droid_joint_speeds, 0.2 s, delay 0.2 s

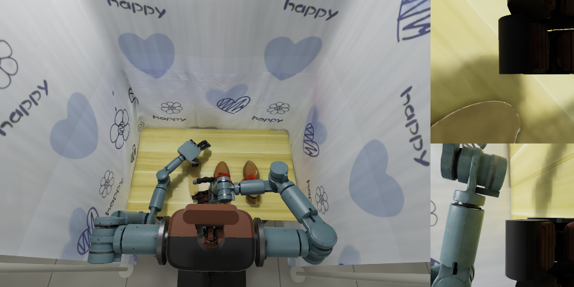R joints -21 112 -6 -71 -108 -71 2, 299 105 106, 11 98 16, 44 -19 88, 102, tips -76 -56 119, -105 -172 114, -80 -183 111, -14 -81 62, 6 -92 53. L joints -102 -97 -87 66 -89 -34 -67, 525 107 51, 1 11 -99, 94 -33 -2, 138, tips -80 49 120, -114 203 94, -89 216 89, -12 82 61, 8 91 52. Camera -93 -13 1360, 48 0 -88, 2 -100 1

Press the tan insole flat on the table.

[0.00, 0.00, 0.00, 0.00, 0.00, 0.00, 0.00, 0.28, 0.000, 0.000, 0.000, 0.000, 0.000, 0.000, 0.000, 0.000, 0.000, 0.000, 0.000, 0.000, 0.000, 0.000, 0.000, 0.00, 0.00, -0.02, -0.04, -0.05, -0.01, 0.07, 0.05, 0.000, 0.000, 0.000, 0.000, 0.000, 0.000, 0.000, 0.000, 0.000, 0.000, 0.000, 0.000, 0.000, 0.000, 0.000]
